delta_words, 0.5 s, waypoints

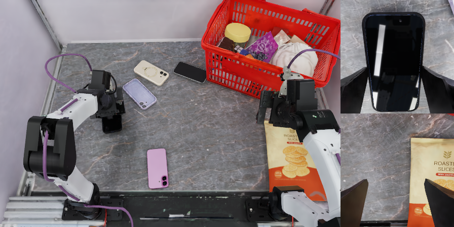R 301 774 419, -2 77 64, 99 9 -8, 83. L -261 906 518, -7 88 47, 99 -1 17, 75. Camera 957, -3 87 49, 100 3 0

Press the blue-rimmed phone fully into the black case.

R right 0 tipaway 0 L right 2 down 22 near 1 tipaway 0 close 17
